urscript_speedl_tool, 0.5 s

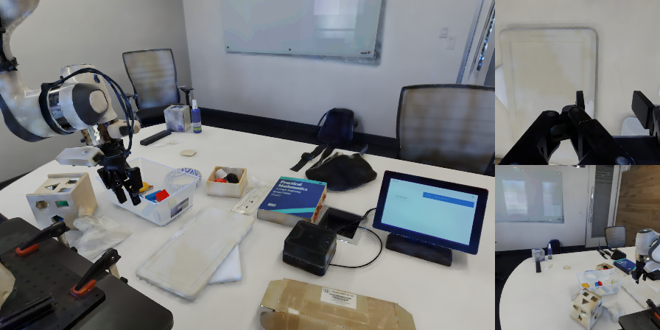R -326 445 686, 17 98 -10, -85 20 48, 53. Camera 642, -1 45 89, 100 3 0

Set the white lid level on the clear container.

speedl(in_tool([-0.065, -0.014, 0.095, 0.00, 0.00, 0.00]), a=5)
rq_move(100)
